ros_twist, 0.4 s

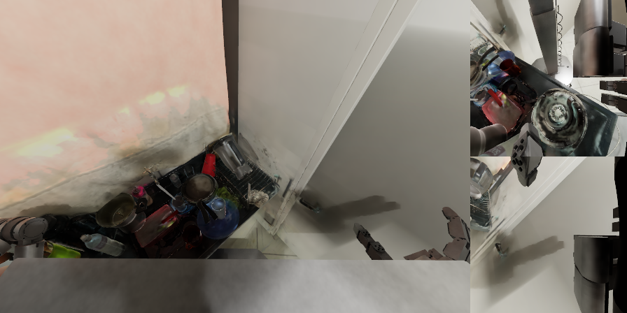R 184 -448 448, 93 1 -37, 0 100 2, 162, tips -100 4 163, -213 -171 119, -193 -198 119, -52 -80 42, -35 -101 42. L 18 533 254, 45 -41 -79, -80 -59 -14, 149, tips -105 13 159, -190 174 127, -167 197 129, -47 84 40, -29 103 40. Base. Camera 36 1 960, 66 1 -76, 1 -100 -1

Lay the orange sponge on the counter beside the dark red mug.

right_twist: {linear: {x: 0.000, y: 0.000, z: 0.000}, angular: {x: 0.00, y: 0.00, z: 0.00}}
right_gripper: {position: 0.162}
right_thumb: {thumb_x: 0.000, thumb_y: 0.000, thumb_z: 0.000}
right_index: {index_x: 0.000, index_y: 0.000, index_z: 0.000}
right_middle: {middle_x: 0.000, middle_y: 0.000, middle_z: 0.000}
right_ring: {ring_x: 0.000, ring_y: 0.000, ring_z: 0.000}
right_little: {little_x: 0.000, little_y: 0.000, little_z: 0.000}
left_twist: {linear: {x: -0.029, y: 0.040, z: -0.013}, angular: {x: 0.12, y: 0.06, z: -0.20}}
left_gripper: {position: 0.147}
left_thumb: {thumb_x: 0.000, thumb_y: 0.000, thumb_z: 0.000}
left_index: {index_x: 0.000, index_y: 0.000, index_z: 0.000}
left_middle: {middle_x: 0.000, middle_y: 0.000, middle_z: 0.000}
left_ring: {ring_x: 0.000, ring_y: 0.000, ring_z: 0.000}
left_little: {little_x: 0.000, little_y: 0.000, little_z: 0.000}
cmd_vel: {linear: {x: 0.000, y: 0.000}, angular: {z: 0.000}}
